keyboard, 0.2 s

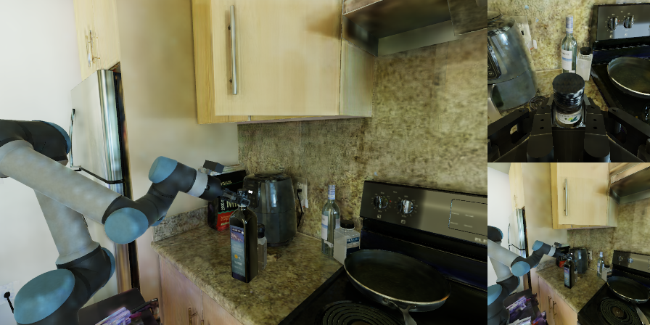R -13 231 774, 76 46 46, 52 -1 -85, 29. Camera 545, 0 13 99, 100 2 0

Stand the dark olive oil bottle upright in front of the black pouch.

> a42 w33 q3 x28
